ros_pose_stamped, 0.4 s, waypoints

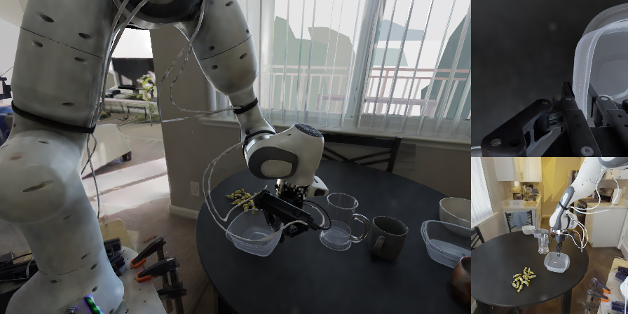R 489 -80 69, -4 15 -99, -37 92 15, 17. Camera 46 -496 584, 52 76 -40, 82 -57 0
pose: {position: {x: 0.4887, y: -0.0801, z: 0.0694}, orientation: {x: 0.190, y: -0.979, z: -0.077, w: 0.006}}
gripper: {position: 0.0170}

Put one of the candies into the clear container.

pose: {position: {x: 0.4753, y: -0.0844, z: 0.0490}, orientation: {x: 0.173, y: -0.981, z: -0.088, w: 0.018}}
gripper: {position: 0.0342}
